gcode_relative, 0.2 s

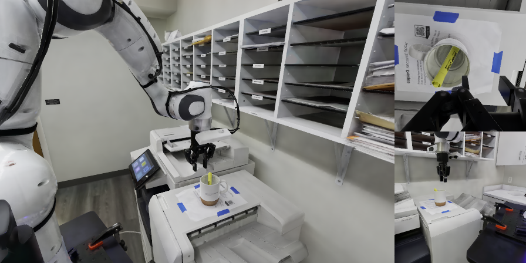R 544 9 193, -1 -1 -100, -95 31 0, 46. Camera 11 -466 592, 70 64 -32, 68 -74 0

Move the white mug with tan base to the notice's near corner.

G91 G1 X3.2 Y-2.5 Z-3.3 A-0.1 B0.2 C0.8 S45.5
